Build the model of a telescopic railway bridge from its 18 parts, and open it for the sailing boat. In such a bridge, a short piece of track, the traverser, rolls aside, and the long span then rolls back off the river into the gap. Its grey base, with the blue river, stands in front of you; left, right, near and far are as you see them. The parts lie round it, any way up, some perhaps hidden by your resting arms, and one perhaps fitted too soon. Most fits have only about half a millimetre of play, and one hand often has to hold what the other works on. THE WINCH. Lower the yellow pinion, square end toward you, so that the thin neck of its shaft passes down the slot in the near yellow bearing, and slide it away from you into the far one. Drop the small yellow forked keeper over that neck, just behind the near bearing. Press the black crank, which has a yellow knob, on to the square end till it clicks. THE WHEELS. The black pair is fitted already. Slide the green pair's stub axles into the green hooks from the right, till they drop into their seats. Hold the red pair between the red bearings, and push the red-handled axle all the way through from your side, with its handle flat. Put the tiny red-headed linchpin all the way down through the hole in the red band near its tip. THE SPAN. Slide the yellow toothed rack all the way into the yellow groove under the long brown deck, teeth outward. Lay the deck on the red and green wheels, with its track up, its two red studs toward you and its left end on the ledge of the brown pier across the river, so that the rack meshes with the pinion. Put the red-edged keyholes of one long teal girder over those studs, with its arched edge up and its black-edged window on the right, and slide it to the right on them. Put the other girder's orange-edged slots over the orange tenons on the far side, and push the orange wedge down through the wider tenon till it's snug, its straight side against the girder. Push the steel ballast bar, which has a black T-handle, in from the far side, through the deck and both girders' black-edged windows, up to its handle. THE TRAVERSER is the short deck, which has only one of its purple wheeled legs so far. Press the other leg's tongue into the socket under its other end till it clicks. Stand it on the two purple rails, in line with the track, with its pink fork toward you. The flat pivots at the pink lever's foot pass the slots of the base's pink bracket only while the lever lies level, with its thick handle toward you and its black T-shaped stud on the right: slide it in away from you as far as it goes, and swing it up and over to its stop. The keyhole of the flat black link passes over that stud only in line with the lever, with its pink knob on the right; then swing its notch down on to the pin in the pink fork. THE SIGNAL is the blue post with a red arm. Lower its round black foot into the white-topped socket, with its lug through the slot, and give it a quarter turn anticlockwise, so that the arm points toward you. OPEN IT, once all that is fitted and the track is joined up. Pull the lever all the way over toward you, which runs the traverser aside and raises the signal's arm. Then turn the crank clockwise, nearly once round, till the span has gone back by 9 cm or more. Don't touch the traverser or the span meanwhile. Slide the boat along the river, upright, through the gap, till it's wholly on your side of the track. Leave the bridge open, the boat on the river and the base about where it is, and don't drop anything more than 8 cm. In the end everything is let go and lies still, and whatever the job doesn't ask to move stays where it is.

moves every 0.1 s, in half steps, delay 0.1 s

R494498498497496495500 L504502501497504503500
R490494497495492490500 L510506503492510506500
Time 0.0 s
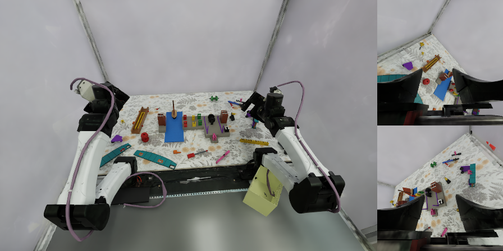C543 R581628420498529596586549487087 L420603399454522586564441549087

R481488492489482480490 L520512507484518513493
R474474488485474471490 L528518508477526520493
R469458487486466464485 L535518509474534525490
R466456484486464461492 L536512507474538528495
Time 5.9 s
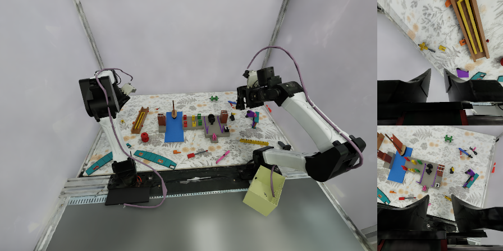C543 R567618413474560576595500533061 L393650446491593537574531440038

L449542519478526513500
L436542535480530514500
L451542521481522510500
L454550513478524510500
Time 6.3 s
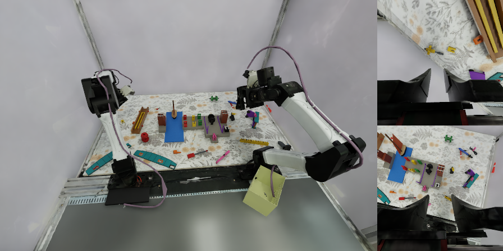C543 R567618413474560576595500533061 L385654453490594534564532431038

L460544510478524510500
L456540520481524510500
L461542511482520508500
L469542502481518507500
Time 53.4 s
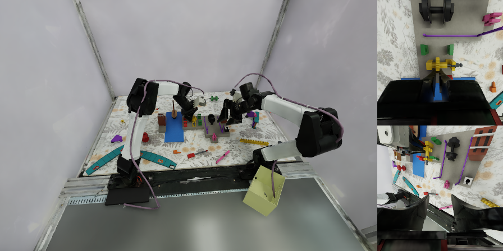C543 R547644413445571544583551523061 L508668442556583504506501400009

L502500504
L502500504
L502500504
L502500504
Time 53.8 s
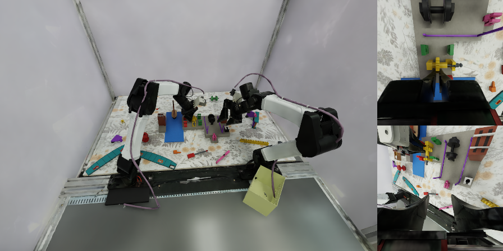C543 R547644413445571544583551523061 L508668442555583503506500400009

L502500504
L500500506
L502500504
L502500504
L502500504
L502500504
L502500504
L502500504
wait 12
L499498502
L496498499
L496498499
L496498499
L496498499502500501514
L496498499502500501507
L496498499502500501506
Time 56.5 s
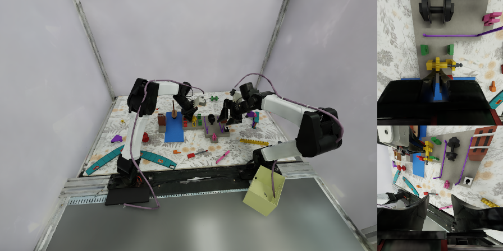C543 R547644413445571544583551523061 L508668442556583503505500400017

L493500499
L491500498
L491500498
L491500498
L491500498
L491500498
L493500496
L491500498
L493500496
L493500496
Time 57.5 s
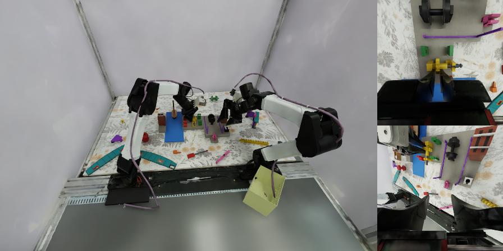C543 R547644413445571544583551523061 L508668442557582503505501400014

L491500498
L491498498
L487492497
L484484494
L474470493497498503500
L464456493497496503500
L444444494495484503500
L429436497493472502500
L418438498489458501500
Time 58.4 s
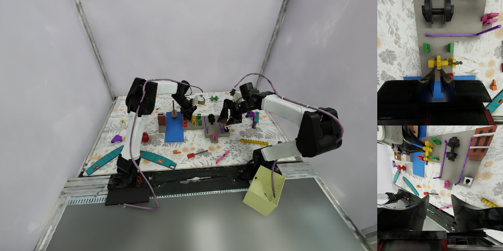C543 R547644413445571544583551523061 L505663444557582507507504400015

L410448497483448501500
L418468482473444501505
L427482474469444500506
L428490473467442498507
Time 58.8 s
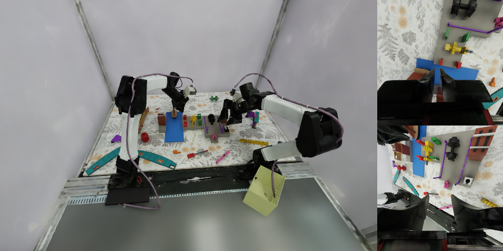C543 R547644413445571544583551523061 L492654451555580523531506405019

L426488476469440497500
L425486480471438494500
L425484480474438493500
L423488482474438493505
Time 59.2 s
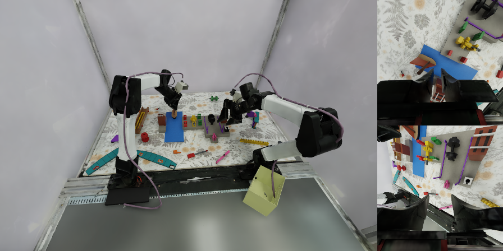C543 R547644413445571544583551523061 L480651454550580535555502417022

L423492482475438492505
L423496482478438492506
L422500480478438492500
L420502479481438492505
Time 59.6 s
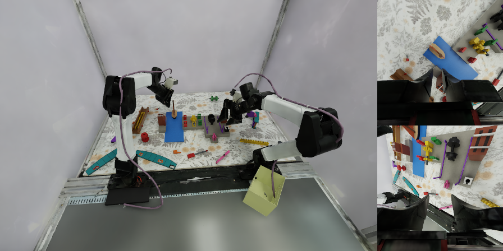C543 R547644413445571544583551523061 L467649457540579546576498436029

L419502481484438491500
L416508475487438491505
L415510477487438491500
L413514473491440492506
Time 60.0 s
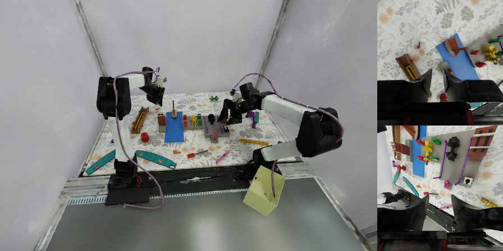C543 R547644413445571544583551523061 L453648459528578556591497459034

L413516473492440493500
L439518469490454494500
L439518469492456493500
L438522468494456495500
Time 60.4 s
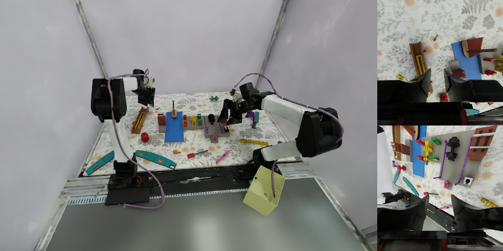C543 R547644413445571544583551523061 L441649459515576563598497481038

L445526463491462495500
L436528461493458496507
L433528464495456496507
L442532460495460496505
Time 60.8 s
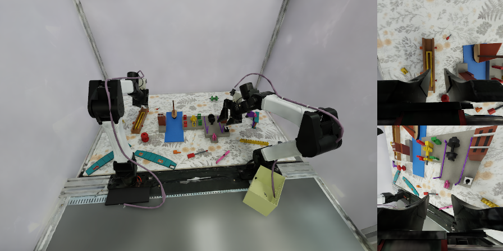C543 R547644413445571544583551523061 L430652456503575567600498499044

L435534460497458497500
L432534460497456497500
L439534461497460497500
L433536461497458497500
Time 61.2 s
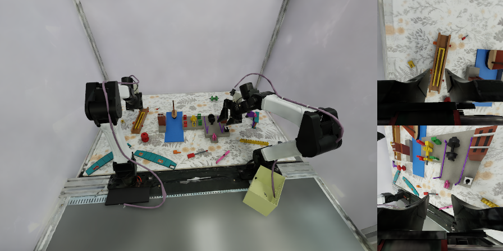C543 R547644413445571544583551523061 L418656453489573568598499517044

L432540460498456499500
L439540461497460497500
L436542461497460497500
L442540466498462499500
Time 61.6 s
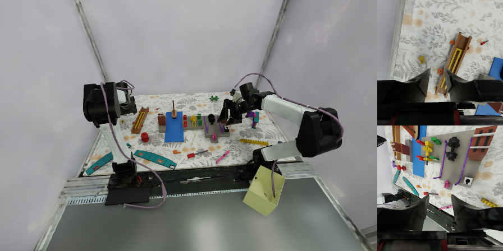C543 R547644413445571544583551523061 L407661449475571566594501534044

L448544469497464497500
L464546469494470498500
L472548474491476495500
L480556475490480494500
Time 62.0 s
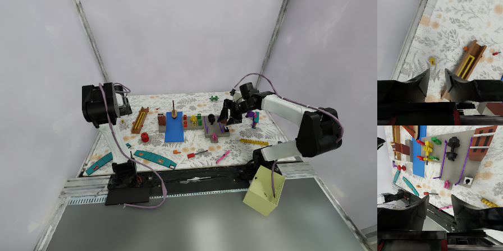C543 R547644413445571544583551523061 L399661448464566566589501546044

L484562473485482493500
L489562470484482491500
L494558471484484491500
L498552472485488490500
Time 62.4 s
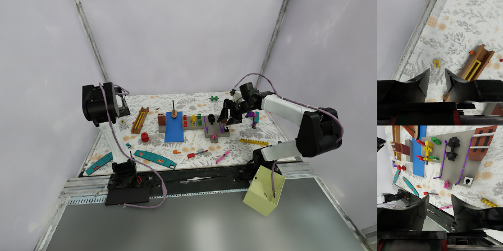C543 R547644413445571544583551523061 L395664448460565565586502551044

L500554476485490490500
L501556477485492490500
L506558481484494491500
L508554478482494490500
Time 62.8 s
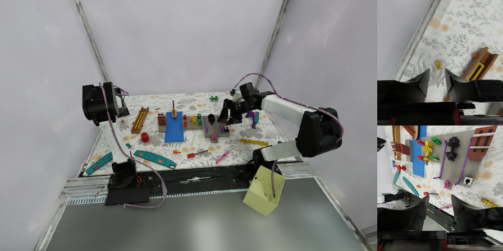C543 R547644413445571544583551523061 L393665449459564565585502553044

L510548477482494490500
L511544475485494490500
L511540475485494490500
L511540475485494490500
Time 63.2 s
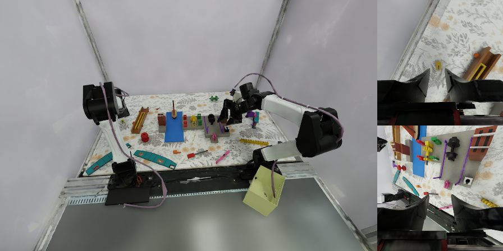C543 R547644413445571544583551523061 L393666449459564564585502553044

L511542475482494490500
L511540475484494491500
L511534475485496493500
L508520481490498494500
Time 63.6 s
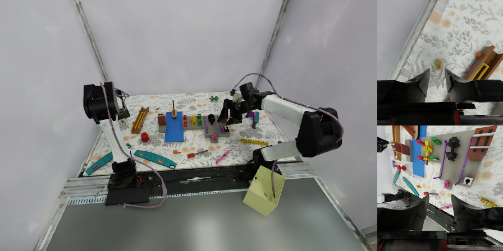C543 R547644413445571544583551523061 L394670447459568561584501555044

L508510488493500496500
L505506491
L503502497
hold
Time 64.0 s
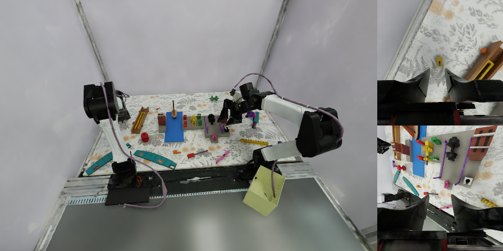C543 R547644413445571544583551523061 L394672445460571558583502555044

L502496504
L500496506
L500496506
L500496506
L500496506
L502496504
L502496504
L499496504
L499496504
L499496504
L502496504
L499496504
L499500510
L500506516503504500500
L497510521
L493512526
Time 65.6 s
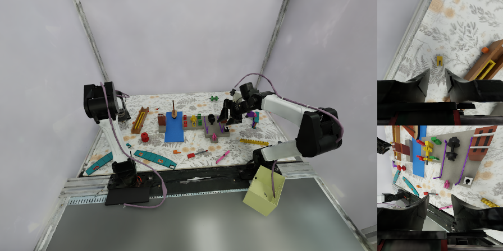C543 R547644413445571544583551523061 L394673445460572557583502555044

L492508528
L492504528506504502500
L493500523506504502500
L492500522504504501500
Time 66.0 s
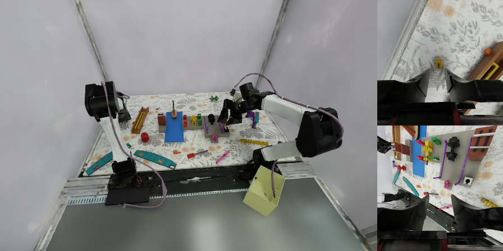C543 R547644413445571544583551523061 L394676447461572558584502555044

L490502523
L490500523
L491500516
L494498510
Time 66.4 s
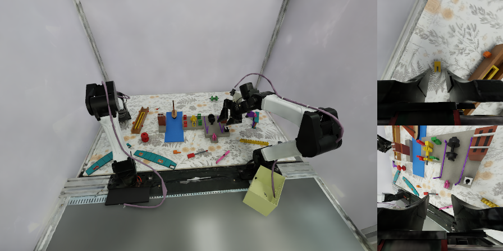C543 R547644413445571544583551523061 L393676449461571558584501554044

L493498508
L493498508
L493498508
L493498505
L495498503
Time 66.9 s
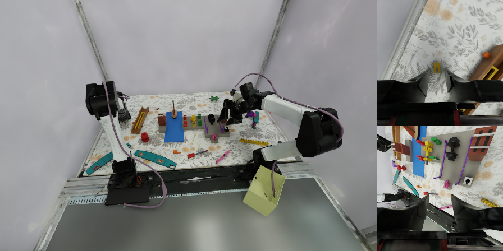C543 R547644413445571544583551523061 L393676450462571559584501553044

L496498502
hold
hold
L499498502502498501460
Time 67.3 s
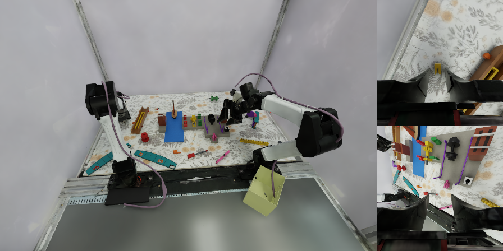C543 R547644413445571544583551523061 L393676450462571559585501553044

L500500500502498501460
L500500500502498501467
L501500498500498500484
L500502497500498500484
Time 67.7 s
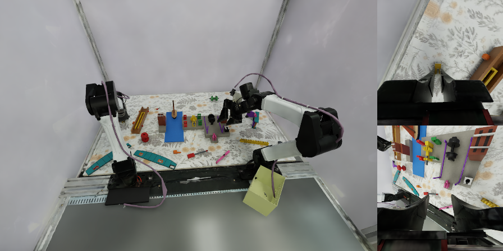C543 R547644413445571544583551523061 L393676451462570560585501553016

L501502496500498500484
L501502496
L501502496
L501504496
L501504496
L501504496
L502504494
L504504495
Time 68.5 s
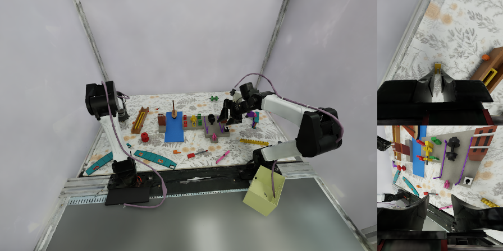C543 R547644413445571544583551523061 L392676451461570560584501554016

L504504495
L503504497
hold
hold
hold
